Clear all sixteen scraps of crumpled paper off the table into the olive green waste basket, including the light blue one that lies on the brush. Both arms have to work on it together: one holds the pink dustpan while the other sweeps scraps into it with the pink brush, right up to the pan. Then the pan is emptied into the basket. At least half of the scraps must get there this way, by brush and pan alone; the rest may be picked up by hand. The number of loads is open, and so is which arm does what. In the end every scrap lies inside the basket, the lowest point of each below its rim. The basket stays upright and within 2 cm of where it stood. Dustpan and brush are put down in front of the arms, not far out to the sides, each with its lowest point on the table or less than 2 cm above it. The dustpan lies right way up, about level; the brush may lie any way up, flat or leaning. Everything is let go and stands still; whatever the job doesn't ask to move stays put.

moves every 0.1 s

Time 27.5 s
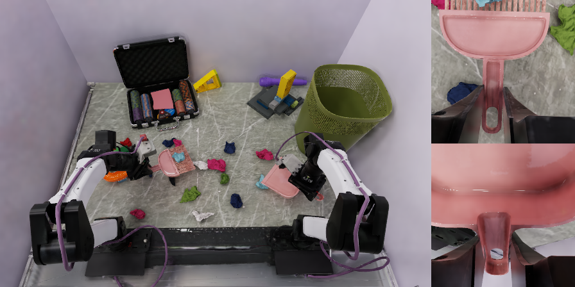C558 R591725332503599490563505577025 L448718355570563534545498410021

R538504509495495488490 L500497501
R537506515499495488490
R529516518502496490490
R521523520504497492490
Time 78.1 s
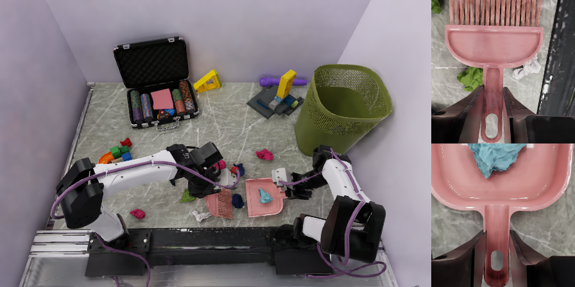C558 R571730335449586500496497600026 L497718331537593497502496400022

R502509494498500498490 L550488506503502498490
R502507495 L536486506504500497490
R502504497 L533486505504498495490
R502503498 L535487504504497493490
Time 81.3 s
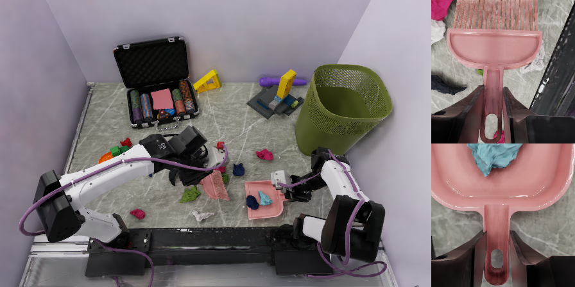C558 R571732333450587498496500600026 L491702337547587513529499404022

L493494498
L495495498
L495495498
L495495498
L496495498
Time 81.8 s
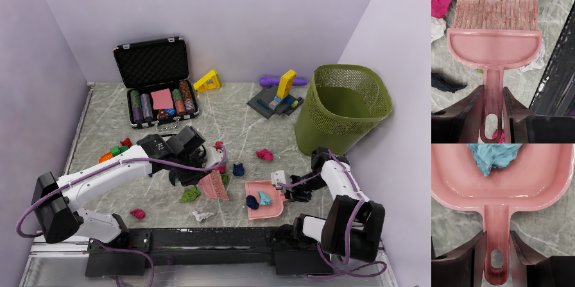C558 R571732333450587498496500600026 L490701337547587514529499404022

L497496499
L498499500
hold
hold
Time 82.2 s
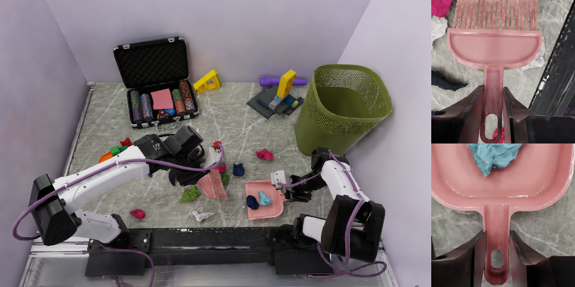C558 R571732333450587498496500600026 L489700337548587514529500404022

hold
hold
hold
R502493501500502499490 L492500506500506500490
R504485501500504499490 L482500511500511500490
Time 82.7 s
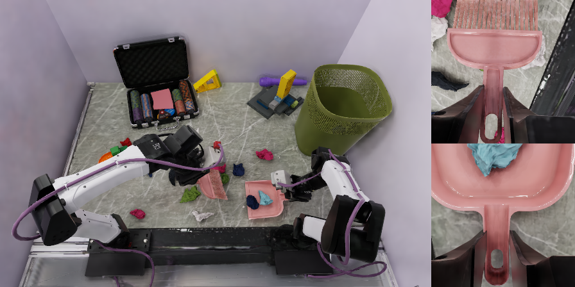C558 R571731333450587499496499600026 L489700337548587514528500404022

R504485501500511499490 L471500518500517500490
R503488498499517499490 L465500520500523499490
R501496498498519497490 L475505514500523499490
R499502500498519495490 L488509508501521499490
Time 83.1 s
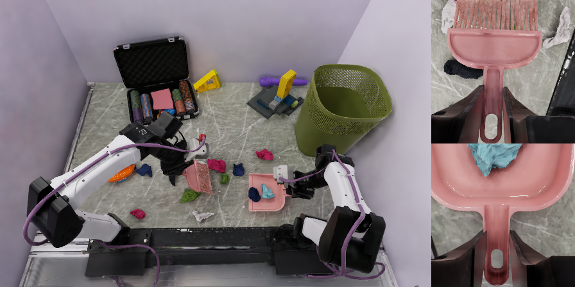C558 R573727336452587507506495600026 L477701345549587508518500402022

R498509500497515495490 L504516503501516500490
R499514500497510494490 L511521500500511501490
R502517497496507495490 L511527501500506501490
R503517497497505495490 L513528502500504501490
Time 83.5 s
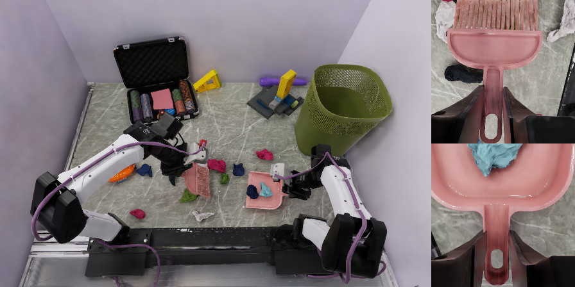C558 R571728336455589510516497599026 L476707346548588503506500400022

R503515495497504496490 L515526504502503501490
R503514494497503497490 L515525506502502501490
R503512495497502497490 L513520505502501502490
R503512495497502498490 L510517503501500503490
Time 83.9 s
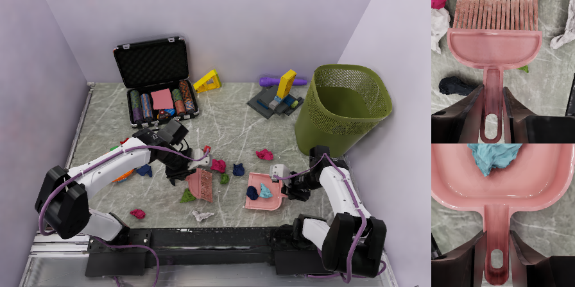C558 R571730335456589509518498598026 L479713346548588501503500400022

R503511495497502498490 L520510505500504504490
R503510495498501498490 L530506506499507504490
R502509496498501497490 L540503509499511503490
R502509496499501497490 L545498513501514502490
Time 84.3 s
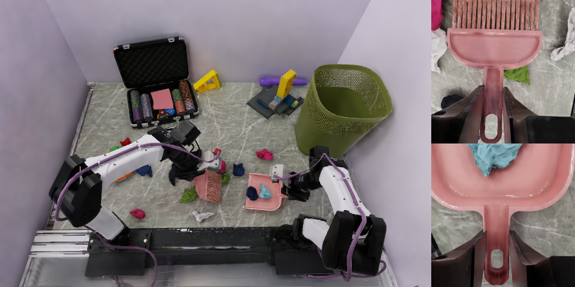C558 R571730335456589509518499598026 L487716347545589496495498400022

R502509496499501497490 L547495510501514501490
R503509495498501498490 L548496505501513501490
R502507496 L540498500500510501490
R502504498 L540496495500507500490
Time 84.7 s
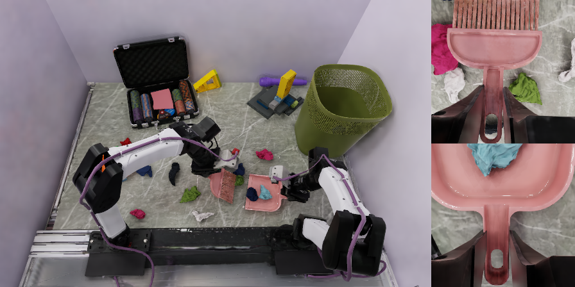C558 R572732335456590509519500598026 L500716349545589492483500401022

R502503498 L541495492499504499490
R502502499 L545493491499502497490
R502502499 L547493491498500496490
R502501499 L546494491498499496490
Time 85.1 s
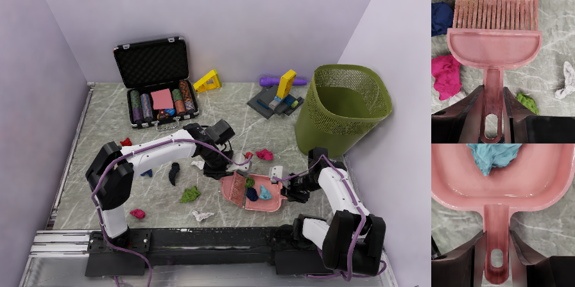C558 R572732334457590508519500598026 L511715346546588490479500402022

R501501499 L547494494498498496490
L548494494499498497490
R498500499 L554496493500499496490
R496499500 L552496492500500495490
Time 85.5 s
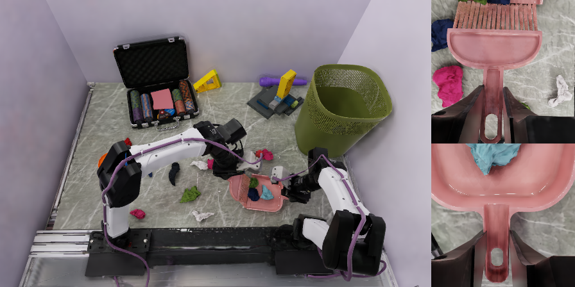C558 R574733334461592508521500598026 L518711345545589490482498402022

R495499500501499503490 L550497492500501493490
R494499500501498503490 L533492494499500492490
R494499500501498503490 L514485497498497492490
R494499500501498503490 L492484499498491493490
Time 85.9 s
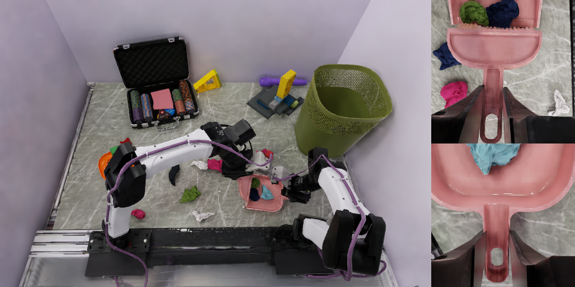C558 R574733334461592508521500598026 L524709344548587491481500402022

R495499500501498503490 L477482499498486493490
R495499500501499503490 L472480497498484492490
R496498500 L470477500500482492490
R498498501 L472478504502481492490
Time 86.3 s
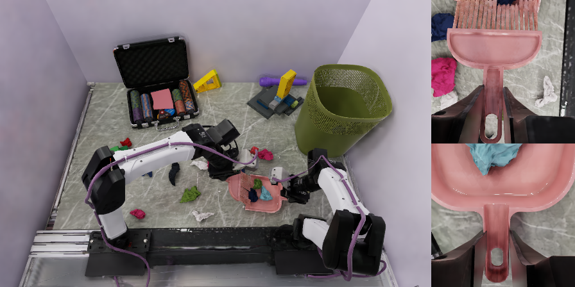C558 R572733334458590507519501598026 L513706342551586495494498400022

R500497502 L469483505501481494490
R501498502 L465486506502480495490
R501498501 L467488508502480496490
R502499501 L470490507503481497490
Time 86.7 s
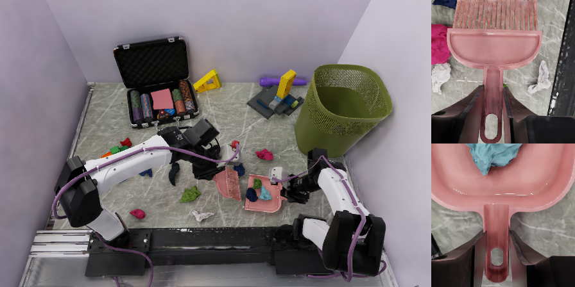C558 R572733334458590508519500598026 L501703342554584503510497401022

R502498501 L476490508503483497490
R501499501 L486492508503488498490
L489494508502489499490
L490495508502490499490
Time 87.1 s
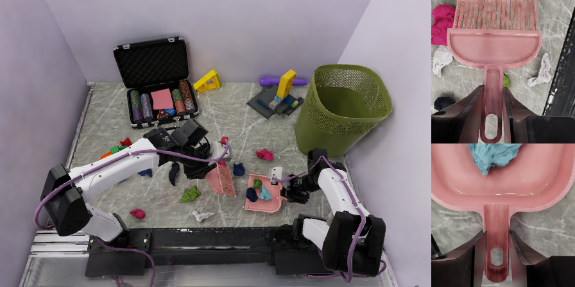C558 R572733334458590508519500598026 L495702343554583509520498402022

L488496507502490499490
L488494506503491499490
L490493506503492499490
L491494506503492499490
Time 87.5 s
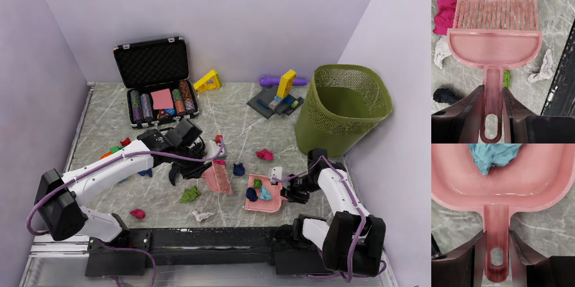C558 R572733334458590508519500598026 L492701343554583512524498403022

L490496506502492499490
R501499501 L490497506502492500490
R501499501 L493496506502493500490
L496496506502494500490
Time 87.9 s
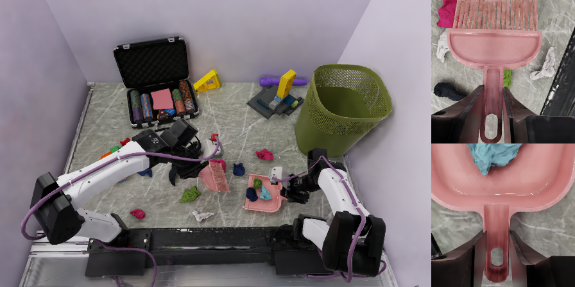C558 R572733334458590508519500598026 L490701343554583515528499404022

L498497505501495500490
L498498504501496500490
L498498504501496500490
L499498504501496500490
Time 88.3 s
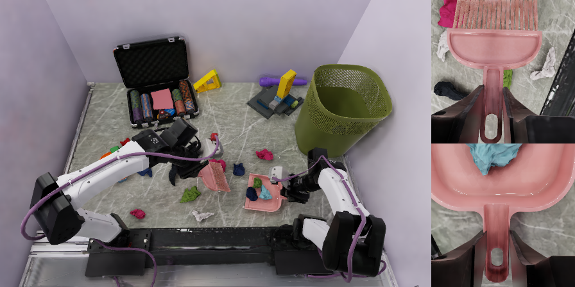C558 R572732334458590509519500598026 L489701344554583515529499404022

L499498504501497500490
L499498503
L500497502
L501498502
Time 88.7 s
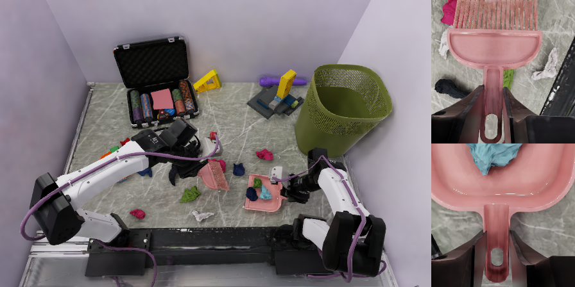C558 R572732334458590508519500598026 L489701344553583517532499405022

L501498501
L501499501
L502499501
L502499501
L502499501
L501499501
L501499501
L501499501
hold
L501499501
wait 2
R502496500501500505490
R504492500502499510490
R504480505503501516490 L510499501500494500490
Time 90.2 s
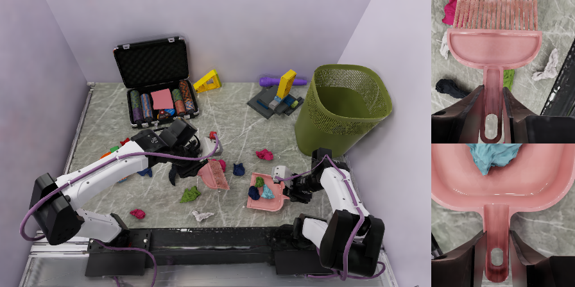C558 R575731334457590510522499597026 L489700345553583517532499405022

R499469509504500520490 L519499502500489500490
R492460515504500519490 L527499504500484500490
R488456517504501517490 L532499505500482501490
R485455517502503515490 L532500507500479501490
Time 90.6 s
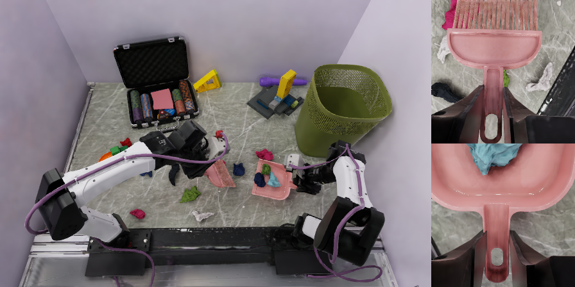C558 R577720341448584517526497596026 L495700345551583523542499409022

R486468509500503513490 L523499507501482500490
R486468509499505512490 L522499507501482500490
R487467510498507512490 L523499507501481500490
R489459515499509513490 L528498508501480501490
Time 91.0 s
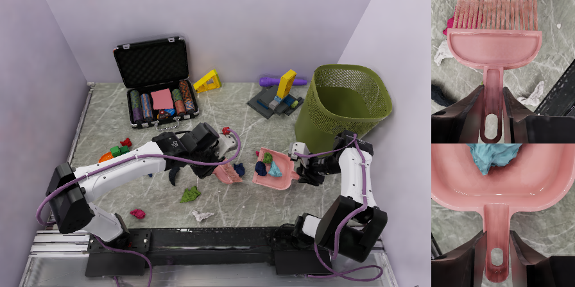C558 R577710346445581521530496595026 L502700346547583530555499416022

R490466514500508512490 L524500506501483501490
R489467513499509512490 L522501505500483501490
R489467513498509512490 L521500505500481501490
R490459518499511512490 L525500505501480501490
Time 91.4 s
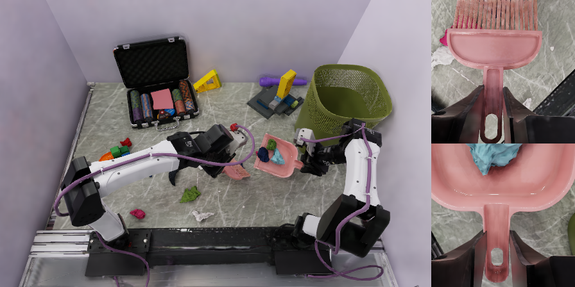C558 R577699351443578526537496593026 L509700347543583536566499425022

R491466515499509511490 L519502503500483502490
R490467515499511511490 L516504501500483503490
R490466514498512511490 L516504502500481504490
R491460519499515510490 L520502503500480504490
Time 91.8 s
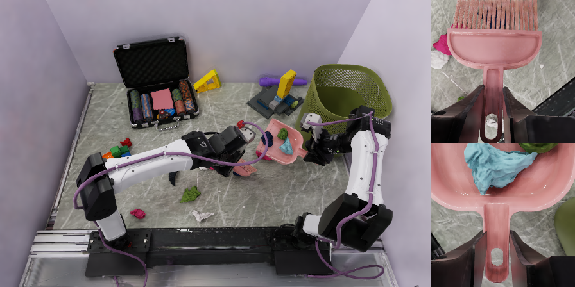C558 R578689356444576533547497588026 L517699348538583542576498435022

R491466517500512509490 L516504501500483504490
R492466517500513510490 L513506501500483504490
R493466517499514510490 L512505501500481505490
R494460522500516509490 L518503502500480505490
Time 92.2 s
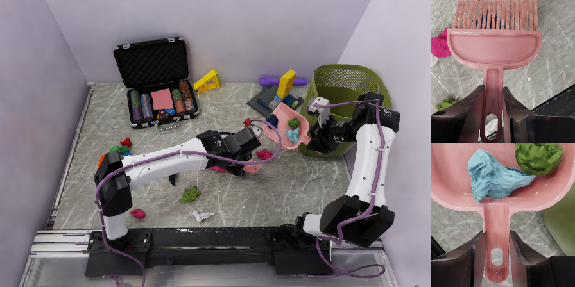C558 R578678361447573542559497581026 L524699349532583545584497446022

R493467519501513508490 L515504501501483505490
R494468518500513507490 L508507499501485505490
R498468520500515507490 L502508498501485506490
R501461525501517506490 L505505500501485506490
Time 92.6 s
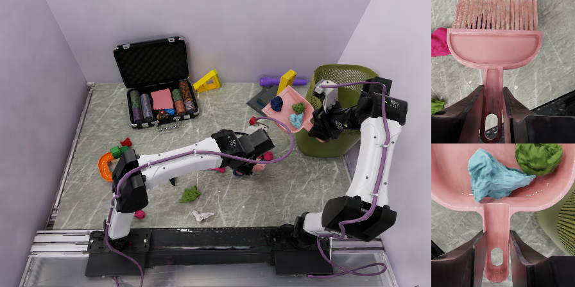C558 R577667366449570550569499572026 L529699350526584548590497457022

R501470521501514504490 L505504500501488505490
R508474523500515503490 L500508499501492506490
R514478527499517503490 L493512497501494507490
R519478531500518502490 L493511498501496506490
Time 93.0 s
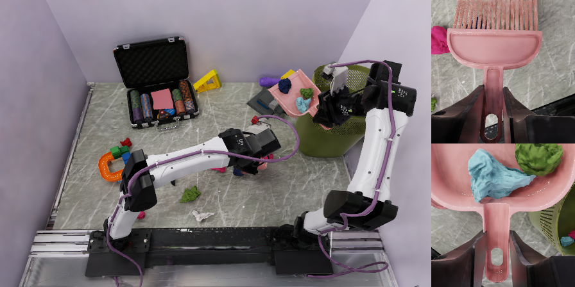C558 R579657372455569557579500562026 L531700350523584549593496463022

R527484534500519502490 L496517500501497505490
R532490534500519501490 L498524502500497505490
R538492537501520501490 L499531503500498505490
R532495530501516500490 L498532502499498506490
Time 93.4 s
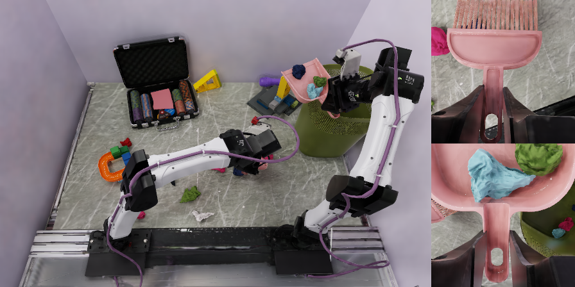C558 R588655381464570562588503548026 L532702350523584549593496463022

R532495532502516500490 L498535502498498506490
R534492534504516499490 L499533502498498505490
R539489539505518498490 L499535502498499504490
R534491534505515498490 L497532501498499505490
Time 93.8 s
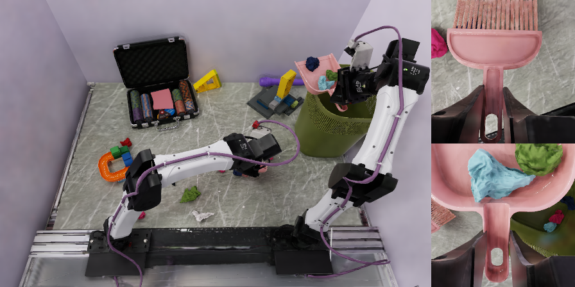C558 R596654388473571565594504534026 L533707351522585548593497463022

R535492535505515498490 L493529496497498506490
R537491536505516498490 L490525491497499506490
R531490530505513498490 L489521490497499506490
R522494521501519509490 L484518477498499506490
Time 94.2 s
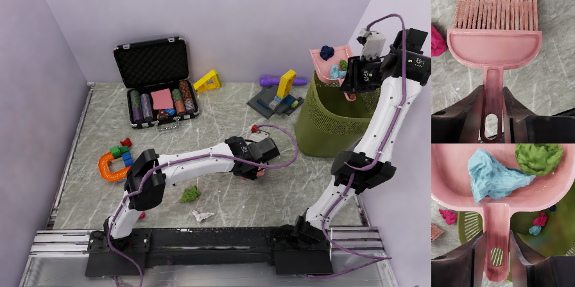C558 R605652396482570569597503522026 L532713350519587546593498464022

R511499509497525521490 L482511467499498504490
R506497505497527524490 L480507463499498504490
R505496505496530528490 L481498456
R503495507496532531490 L482492455
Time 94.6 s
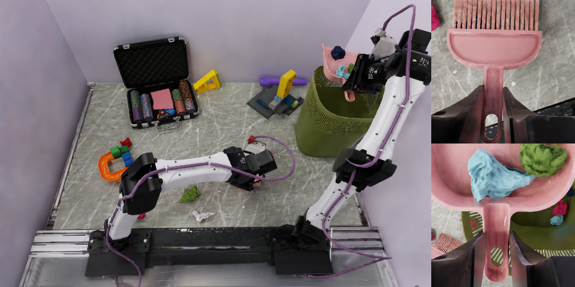C558 R606653396484571569597524497026 L528716340518588543593499463022

R502496509497530530490 L479495459503497502490
R502497508496532533490 L477496458503497502490
R501497508496533535490 L476497459504497502490
R501497509498530532490 L475498464504496503490
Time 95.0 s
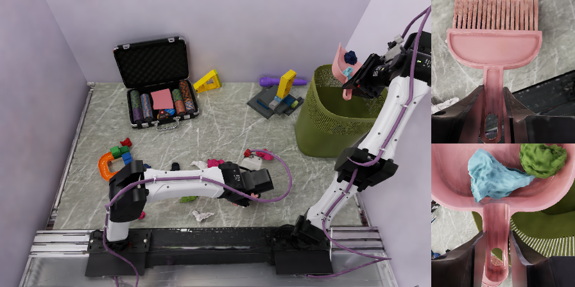C558 R607654396486572568580549465026 L525715327519588543593498462022

R500496509497533536490 L480485471509496501490
R500490509499537538490 L483473478513496500490
R499482509501539538490 L495472484517497500490
R499478508503537535490 L505476488518497499490
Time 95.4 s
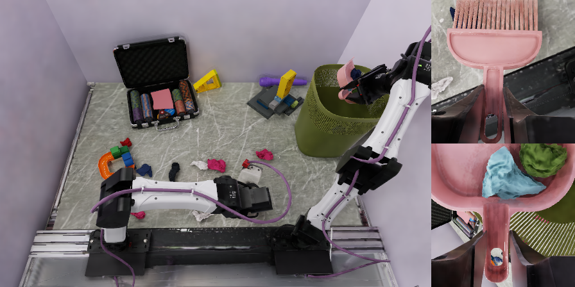C558 R607657396484574565541565436026 L524709318523585548592497461022

R499477508504532529490 L514481493518497499490
R500479510505523521490 L513487499516497500490
R501483510505520518490 L510496501514496502490
R502486509505517516490 L506502502512497504490
